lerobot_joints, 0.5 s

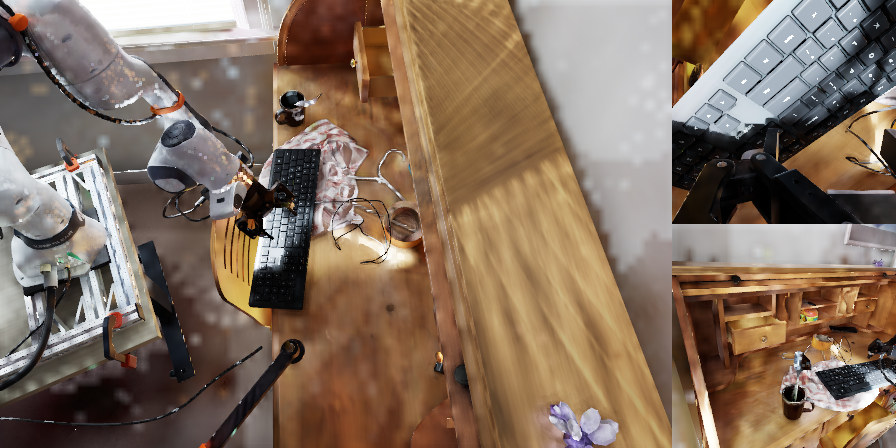R joints 14 17 -28 -153 24 196 41, 475 -213 87, 38 -32 -87, 92 27 30, 76. Camera 391 -693 1015, 19 41 -89, 90 -44 -1
{"j1.pos": 14.1, "j2.pos": 16.8, "j3.pos": -28.4, "j4.pos": -152.9, "j5.pos": 23.6, "j6.pos": 196.2, "j7.pos": 41.2, "grip.pos": 86}

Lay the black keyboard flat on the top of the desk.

{"j1.pos": -5.4, "j2.pos": 24.1, "j3.pos": -10.4, "j4.pos": -165.0, "j5.pos": 10.2, "j6.pos": 228.2, "j7.pos": 91.9, "grip.pos": 87}
